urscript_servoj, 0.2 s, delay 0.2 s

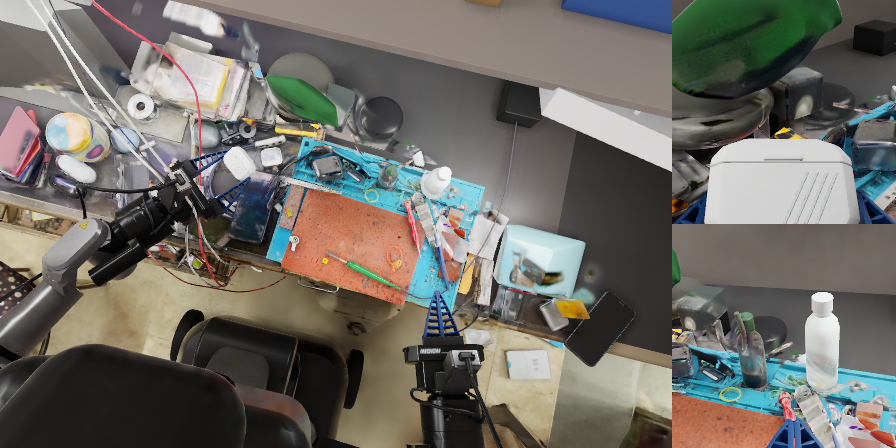R joints 58 -22 -22 -134 56 -31 -1, 241 -314 176, 93 26 -27, 26 -97 -3, 0. L joints 6 32 -23 -100 -40 -20 30, 392 95 82, 76 -65 -11, -65 -76 0, 61. Camera 233 -138 942, 12 2 -99, 24 -97 1
servoj([1.0111, -0.3754, -0.3882, -2.3469, 0.9705, -0.5487, -0.0175]) # right
rq_move(255) # right
servoj([0.1118, 0.5507, -0.3991, -1.7478, -0.7014, -0.3490, 0.5320]) # left
rq_move(101) # left

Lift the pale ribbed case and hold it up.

servoj([0.1620, 0.4736, -0.3168, -1.6906, -0.8381, -0.5391, 0.4777]) # left
rq_move(206) # left
